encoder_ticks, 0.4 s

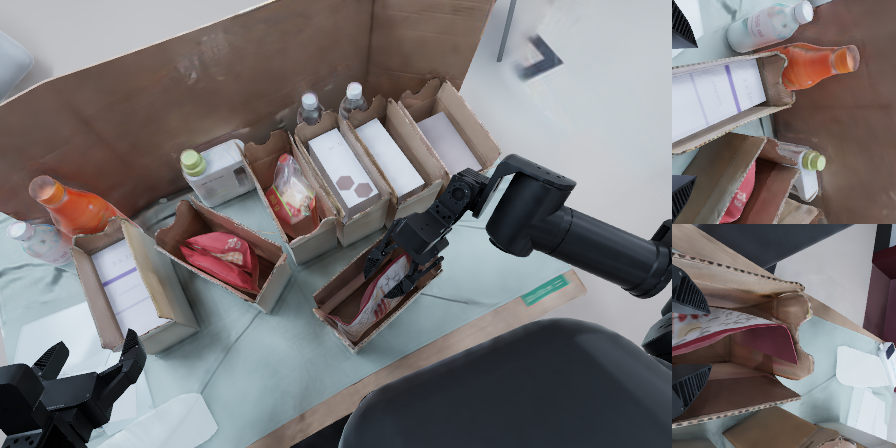R joints -2 -47 26 -121 5 16 77, 266 -94 177, -22 67 -71, 95 31 0, 42. L joints 25 14 32 -154 3 71 -41, 362 338 278, 78 -21 -59, -25 -97 1, 94. Camera 156 47 921, 31 -15 -94, -43 -90 0
2026,1515,2344,671,2102,2226,2928,42,2329,2205,2406,299,2086,2860,1580,94

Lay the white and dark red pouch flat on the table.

2016,1578,2424,740,2168,2200,2885,41,2329,2205,2406,299,2086,2860,1580,94
